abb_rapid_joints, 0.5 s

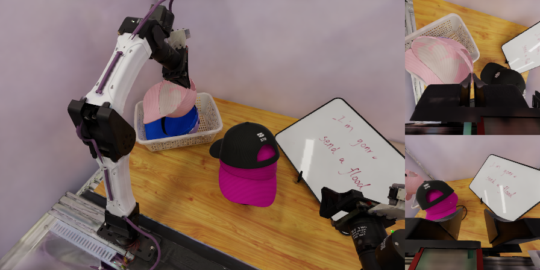R joints 39 26 29 -9 24 19, 238 -196 255, 96 25 -10, 21 -94 -27, 56. L joints 6 106 128 -73 16 -10, 424 295 320, 63 -21 -75, 6 -95 32, 3. Camera -121 -4 732, 62 28 -73, 41 -91 -1
T_ROB_R: MoveAbsJ [39.3,25.9,28.6,-9.0,24.2,18.6], vmax, fine, tool0;
T_ROB_R: g_MoveTo 56.0;
T_ROB_L: MoveAbsJ [5.7,105.7,127.8,-73.0,15.7,-9.7], vmax, fine, tool0;
T_ROB_L: g_MoveTo 2.5;

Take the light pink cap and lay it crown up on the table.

T_ROB_R: MoveAbsJ [61.3,34.1,25.3,10.0,45.4,13.9], vmax, fine, tool0;
T_ROB_R: g_MoveTo 55.0;
T_ROB_L: MoveAbsJ [12.2,101.1,129.5,-78.5,30.4,-29.4], vmax, fine, tool0;
T_ROB_L: g_MoveTo 0.0;
